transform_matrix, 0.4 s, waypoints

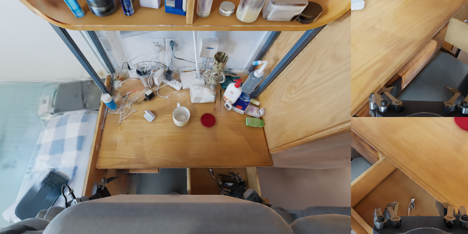R 136 -232 31, 44 25 -86, 66 -74 12, 69. L 103 234 26, 41 -49 -77, -76 -64 0, 89. Camera 113 -7 834, 38 0 -93, 1 -100 0
right matrix: 0.607 0.660 0.444 0.136 0.621 -0.742 0.254 -0.232 0.496 0.122 -0.860 0.031; gripper: 0.069
left matrix: 0.497 -0.765 0.411 0.103 -0.586 -0.644 -0.492 0.234 0.641 0.004 -0.768 0.026; gripper: 0.089

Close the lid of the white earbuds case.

right matrix: 0.419 0.611 0.672 0.291 0.421 -0.786 0.453 -0.084 0.804 0.093 -0.587 0.085; gripper: 0.070
left matrix: 0.494 -0.766 0.411 0.103 -0.586 -0.643 -0.493 0.234 0.642 0.003 -0.767 0.026
